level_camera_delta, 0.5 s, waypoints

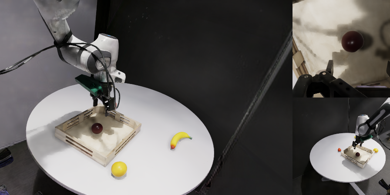R -108 487 731, 1 100 2, -75 -1 66, 88. Camera 612, 10 45 89, 98 -22 0

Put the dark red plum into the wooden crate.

R492494488497500501499
